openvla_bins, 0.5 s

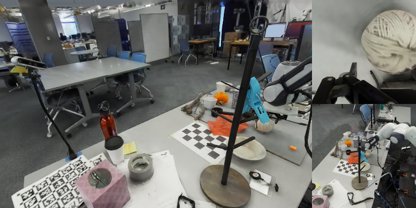R 603 92 846, 15 76 64, -86 -22 46, 87. Camera 541, -7 -89 -44

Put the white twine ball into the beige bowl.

128 128 128 128 128 128 255
